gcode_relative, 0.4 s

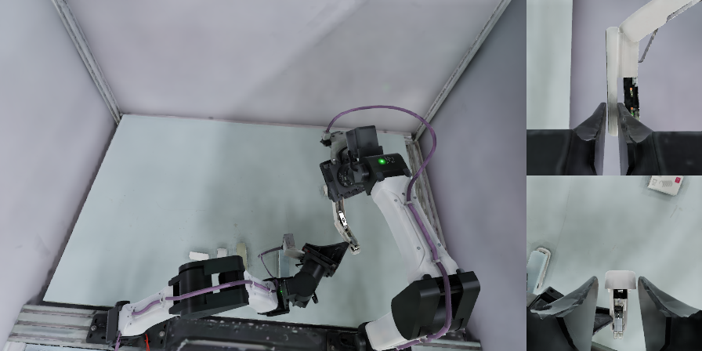R 352 -208 212, 45 21 -87, 46 -89 2, 38. L 241 -238 113, 88 -48 1, -1 1 100, 9. Camera -84 -28 938, 54 2 -84, 7 -100 2

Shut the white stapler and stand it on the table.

T1 G91 G1 X0.2 Y-0.9 Z-0.2 A0.0 B0.0 C0.0 S23.0
T2 G91 G1 X-0.2 Y-0.3 Z-0.5 A0.0 B0.1 C0.3 S0.0
